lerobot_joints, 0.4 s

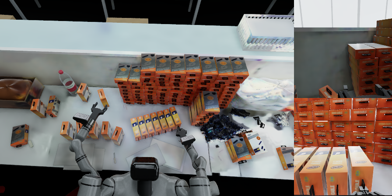R joints 1 114 -100 -48 -28 -28 41, 442 -253 54, 88 27 -40, 29 -96 -1, 2. L joints -12 -119 48 86 110 56 -122, 518 324 289, 93 -25 -26, -26 -96 0, 66. Camera -21 -10 1352, 49 1 -87, 2 -100 0
{"right_j1.pos": 1.1, "right_j2.pos": 114.1, "right_j3.pos": -100.2, "right_j4.pos": -47.9, "right_j5.pos": -27.7, "right_j6.pos": -28.1, "right_j7.pos": 40.8, "right_grip.pos": 3, "left_j1.pos": -11.8, "left_j2.pos": -118.8, "left_j3.pos": 48.3, "left_j4.pos": 86.1, "left_j5.pos": 110.1, "left_j6.pos": 56.1, "left_j7.pos": -121.5, "left_grip.pos": 100}

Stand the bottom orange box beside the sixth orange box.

{"right_j1.pos": 1.1, "right_j2.pos": 114.1, "right_j3.pos": -100.3, "right_j4.pos": -47.8, "right_j5.pos": -27.8, "right_j6.pos": -27.9, "right_j7.pos": 40.8, "right_grip.pos": 0, "left_j1.pos": -11.8, "left_j2.pos": -118.8, "left_j3.pos": 48.3, "left_j4.pos": 86.1, "left_j5.pos": 110.1, "left_j6.pos": 56.1, "left_j7.pos": -121.5, "left_grip.pos": 100}
